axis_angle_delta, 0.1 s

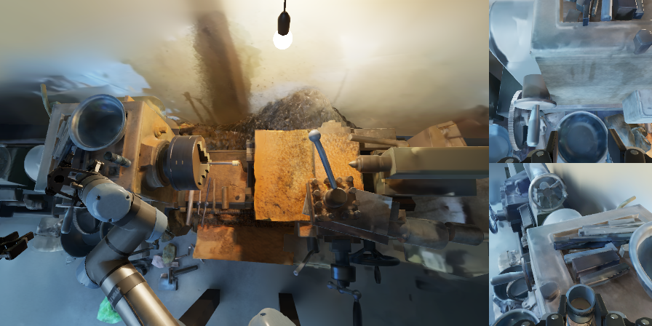R 635 404 393, 28 75 -60, 94 -34 1, 29. L 461 591 368, 48 0 -88, 0 -100 0, 50. Camera 521 -160 1051, 24 11 -97, 3 -99 -11

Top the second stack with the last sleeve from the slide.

right position: 0.0 0.0 0.0; gripper: 0.5
left position: 0.0 0.0 0.0; rotation: 0.95 0.02 -0.31 0.1; gripper: 5.0
